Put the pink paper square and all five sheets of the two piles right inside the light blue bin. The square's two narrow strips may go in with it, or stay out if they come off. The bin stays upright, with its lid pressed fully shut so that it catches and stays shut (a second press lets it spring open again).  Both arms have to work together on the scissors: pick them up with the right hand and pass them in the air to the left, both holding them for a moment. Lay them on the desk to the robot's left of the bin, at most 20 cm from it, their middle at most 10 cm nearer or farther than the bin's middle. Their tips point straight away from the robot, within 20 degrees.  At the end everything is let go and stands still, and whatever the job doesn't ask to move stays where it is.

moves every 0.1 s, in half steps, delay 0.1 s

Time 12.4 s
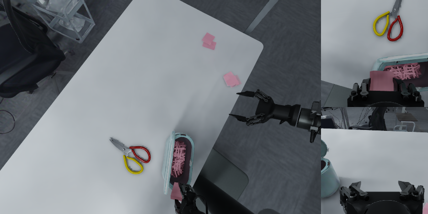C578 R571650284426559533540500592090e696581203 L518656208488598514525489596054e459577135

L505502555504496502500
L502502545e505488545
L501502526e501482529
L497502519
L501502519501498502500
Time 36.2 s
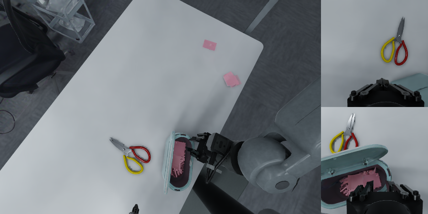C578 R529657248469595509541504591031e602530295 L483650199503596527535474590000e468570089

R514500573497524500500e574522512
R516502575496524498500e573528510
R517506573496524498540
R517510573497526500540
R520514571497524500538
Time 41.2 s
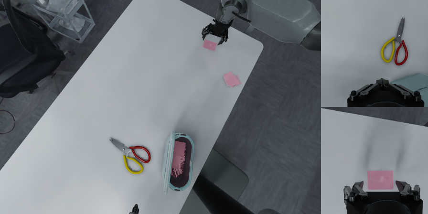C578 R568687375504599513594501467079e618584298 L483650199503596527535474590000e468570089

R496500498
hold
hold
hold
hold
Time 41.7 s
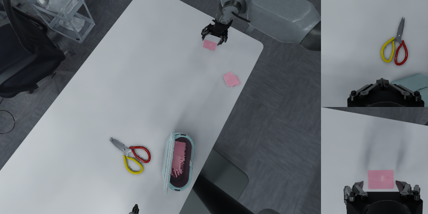C578 R568687375503599512594501467079e618584298 L483650199503596527535474590000e468570089

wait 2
R503506500
R506510501
R506512501
R508514501e494522495
R507514503e493524493
R503516498
R503514498
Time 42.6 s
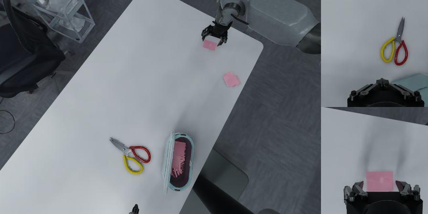C578 R569690375504599512594501467079e617587297 L483650199503596527535474590000e468570089

R503514500
R503512500e489514495
R503508500e489516495
R500508497
R502508499
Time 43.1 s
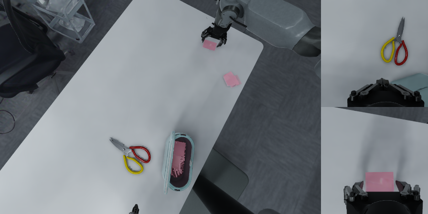C578 R569692375504599512594501467079e617589296 L483650199503596527535474590000e468570089

R502508499
R501508502
R500500500
hold
hold
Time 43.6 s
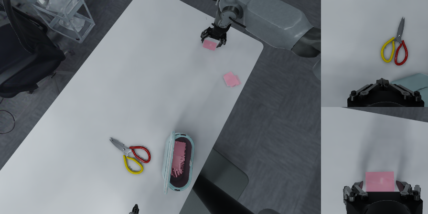C578 R569693375503599512594501467080e616590296 L483650199503596527535474590000e468570089

hold
R503500500500500500495
R503498500500500500495
R500500500500500500479
R500500500500500500481
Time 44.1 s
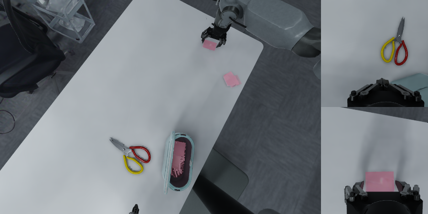C578 R569693375504599512594501467075e616590296 L483650199503596527535474590000e468570089

R498500501500500500486
R497502500500500500494
R497502500500500500494
R499502498500500500494
R499468498500500500504
R499432498
R497442507
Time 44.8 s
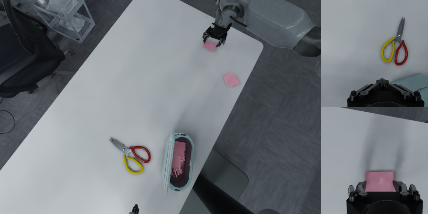C578 R569689374505599512594500467065e617589296 L483650199503596527535474590000e468570089

R497472510
R500496503
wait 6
R491492472500488500500
R482486447501478502500
R482484432501474502500
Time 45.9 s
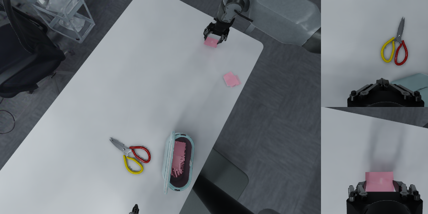C578 R568683373504599512595500469065e621586297 L483650199503596527535474590000e468570089

R487484433502474499500
R485484433502474499500
R483486431501472502500
R486486432501472502500
R487486433502474499500
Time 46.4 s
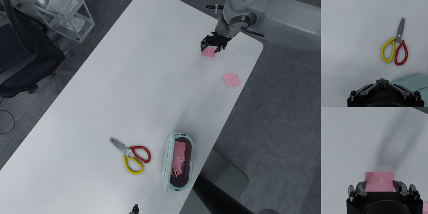C578 R561679355498599514600502494065e634583295 L483650199503596527535474590000e468570089

R483484431502474499500
R481484431500474500500
R483486431500472500500
R485486433503472500500
R482486429503474500500
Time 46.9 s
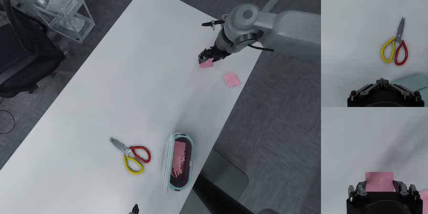C578 R557675340495599514599502515065e640580294 L483650199503596527535474590000e468570089

R482484429500474500500e514478500
R481484431500472500500e510476500
R480482433501472502500
R479482432503474500500
R479484432503474500500
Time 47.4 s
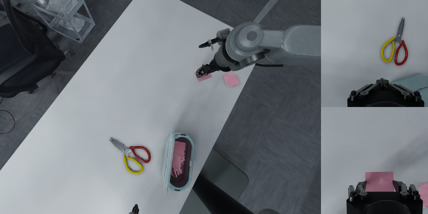C578 R551671322491599514592503540065e644576294 L483650199503596527535474590000e468570089

R478482430501472502500
R479482432500472500500
R479482432500474500500
R475484430501474502500e492484506
R476484427501472502500e489482508
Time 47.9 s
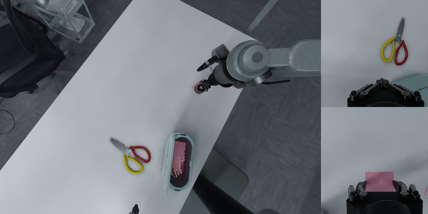C578 R546667305488599512580502560065e643576294 L483650199503596527535474590000e468570089

R476480431501472502500
R475480432501472502500
R475484430501472502500
R476484427501472502500
R478484427501474502500e472484512
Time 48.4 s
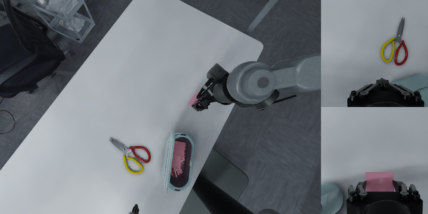C578 R541663288484598510564502577065e640574295 L483650199503596527535474590000e468570089

R477484428501474502500e468480513
R476480431503472500500
R475480430503472500500
R474484425501472502500
R476490424498474501500e453478513
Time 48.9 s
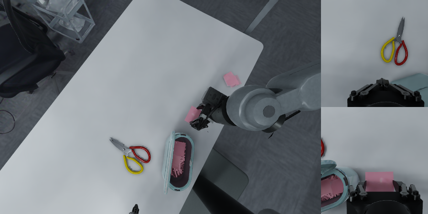C578 R535659272482598508545501589065e632572298 L483650199503596527535474590000e468570089

R479492424500476500500e446470513
R480490429503480500500
R479494424501482502500
R482500422500484500500
R482502422500484500500e423470505
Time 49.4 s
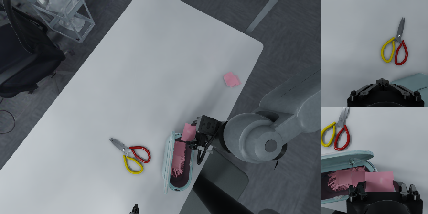C578 R530657255480598506529500596065e618569300 L483650199503596527535474590000e468570089

R483504419500484500500e417460504
R483500427503484500500
R483506427500484500500
R484516425499484498500e420486490
R491542452499490498500e437492490
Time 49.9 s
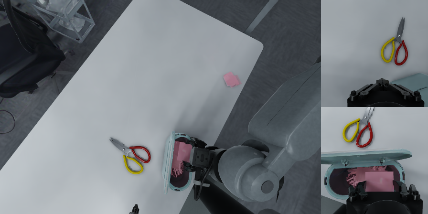C578 R526658237479598503518501598065e601566300 L483650199503596527535474590000e468570089

R492560481500494500500
R495568496
R497560495
R496548498e477512494
R499528498e482498495
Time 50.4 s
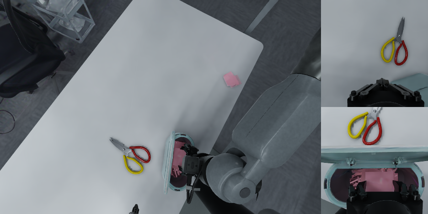C578 R523671233479598502514501599065e592569299 L483650199503596527535474590000e468570089

R498522501
R493522500
R497524500
R499520498
R499518498
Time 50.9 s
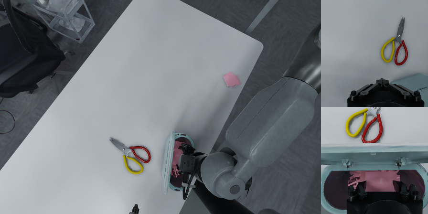C578 R521677233479598502514501599065e589570298 L483650199503596527535474590000e468570089

R499516498
R499516498e486498498
R499516498e485496496
R498510501
R498506501502500499514
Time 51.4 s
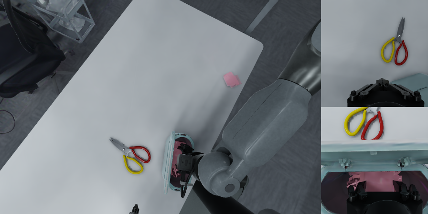C578 R521680233479598502514501599065e587570297 L483650199503596527535474590000e468570089

R499502498500500500512
R500502497500500500509
hold
hold
hold
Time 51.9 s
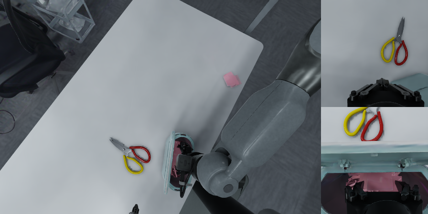C578 R521681233479598503514500599076e587570297 L483650199503596527535474590000e468570089

hold
R509452499
R516406499
R513378505
R516380513501502504500
R525422536500514503500
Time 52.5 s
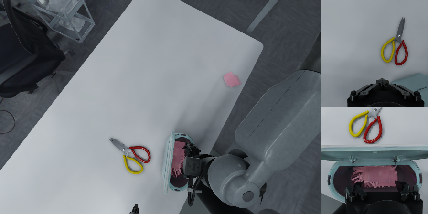C578 R525664233481598502514501599076e592562299 L483650199503596527535474590000e468570089

R531462554498524501500e573464510
R540490565498528497500e580476510
R543494565498526497500
R545496564496528498500
R545498564496528498500
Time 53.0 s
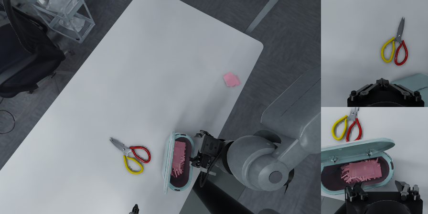C578 R533657244482598504530502595076e607555301 L483650199503596527535474590000e468570089

R545500564498526497500
R545500564498526497500
R544504562496528498500
R545508564496528498500
R545512564496528498460
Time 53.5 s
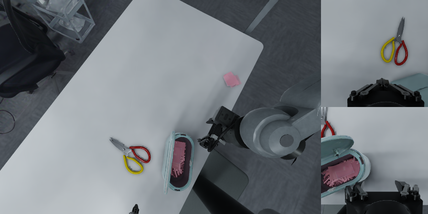C578 R544657260486599505552503585076e629556299 L483650199503596527535474590000e468570089

R544516562496528498460e565500481
R541520562498528497464e556502483
R540522565498528497483
R541524562498528497494
R544526559496528498500
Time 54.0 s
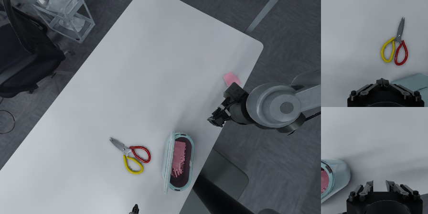C578 R554662274489599505570504571032e644558295 L483650199503596527535474590000e468570089

R543526558496526498500
R544526559498526497500
R542526561498526497500
R542526561495528496500
R544526559495528496500
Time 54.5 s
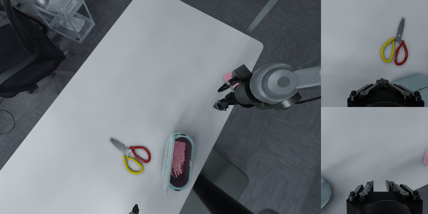C578 R563667287492600505583504556031e653560291 L483650199503596527535474590000e468570089

R542526561498526497500
R543526558498526497500
R543526558496528498500
R544526559496528498500
R545526561497526495500
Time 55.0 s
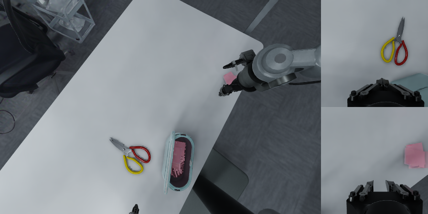C578 R573674302496600503594503534031e658561288 L483650199503596527535474590000e468570089

R541524555498524497500
R534520545498520497500
R528516537498518497500
R516510523499510498500
R513508518500508500500
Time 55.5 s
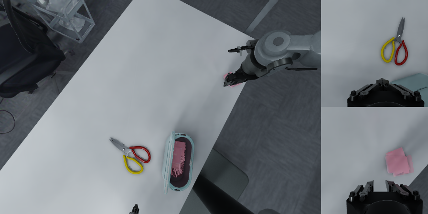C578 R582679313499600501598501517031e659561288 L483650199503596527535474590000e468570089

R511508516498508501500
R515508519499508498500
R513508515499508498500
R511506512499506498500
R508506511500506500500
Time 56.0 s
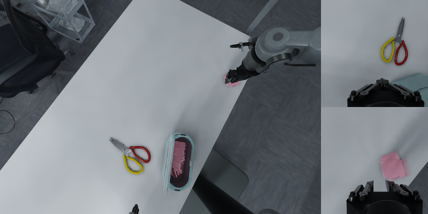C578 R584681317499600501599500512031e658561288 L483650199503596527535474590000e468570089

R507504510
R507504510497506500500
R507504510
R506502508
hold
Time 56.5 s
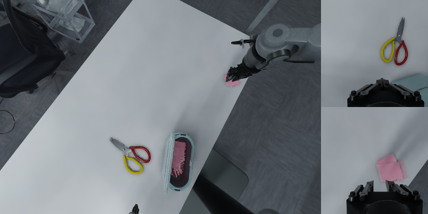C578 R586682319500600500600500508031e658561288 L483650199503596527535474590000e468570089

hold
hold
R502516506500496500500
R501530512500492500500
R506540515502490499500
R504540517502490499500
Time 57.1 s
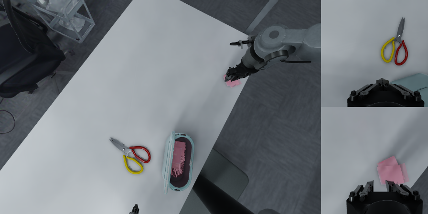C578 R586684321499600500599501511031e657561289 L483650199503596527535474590000e468570089

R506528508
R504514502
R500508500
R500508500
R501506502500500500469
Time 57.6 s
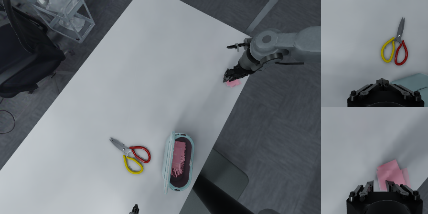C578 R586690322500600500599500515031e653562291 L483650199503596527535474590000e468570089

R501502502500500500469
R501500502500500500479
R500500500500500500492
R500500500500500500492
R498500501500500500492
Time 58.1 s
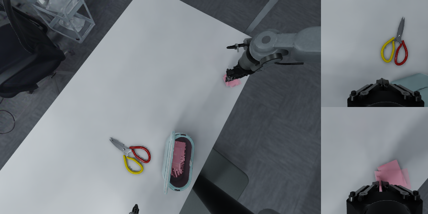C578 R586691323500600500599500515009e654562290 L483650199503596527535474590000e468570089

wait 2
R496458488
R493416476
R475402464
R472410456
R479448471
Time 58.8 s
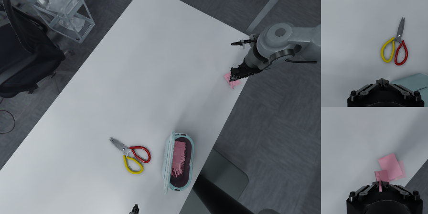C578 R585677317501600500599499515009e659561287 L483650199503596527535474590000e468570089

R489480491
hold
hold
hold
hold
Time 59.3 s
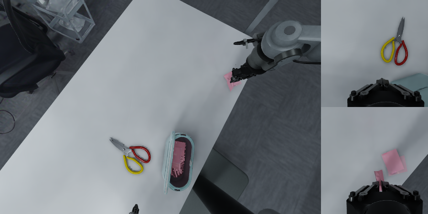C578 R584673315500600500599500515009e662562286 L483650199503596527535474590000e468570089

hold
hold
hold
hold
hold
